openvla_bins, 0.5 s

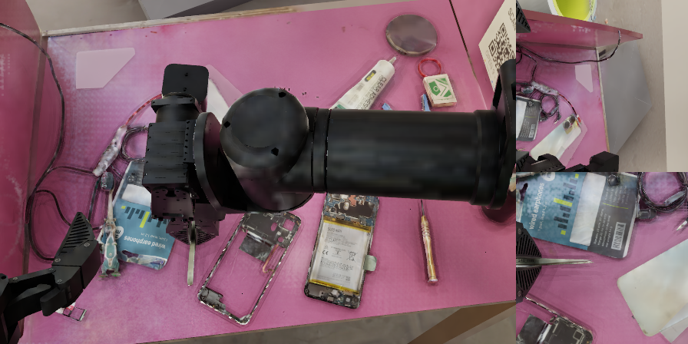R -85 79 770, -7 42 91, 100 5 6, 7. L -218 37 549, 3 -49 87, 100 4 -1, 108. Camera 773, 0 -42 -91

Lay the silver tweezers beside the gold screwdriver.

134 128 126 128 128 128 0 128 128 128 128 128 128 255
